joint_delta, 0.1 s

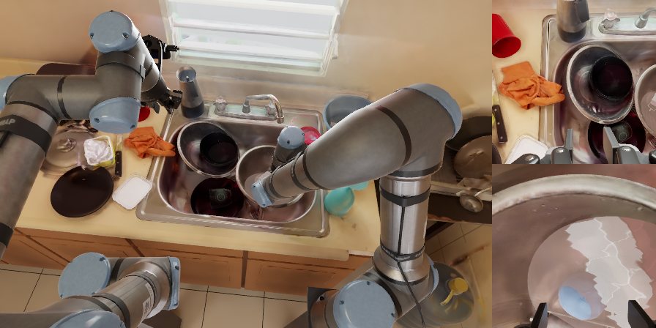R joints -54 -119 -127 -19 90 156, 466 -131 58, 5 5 -100, -87 49 -2, 76. L joints -84 -66 -114 -70 88 5, 420 213 472, 34 0 -94, 1 -100 1, 31. Camera -125 -44 1070, 55 3 -83, 10 -100 3

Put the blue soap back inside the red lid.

R499445509548501499499 L500500500500500500501
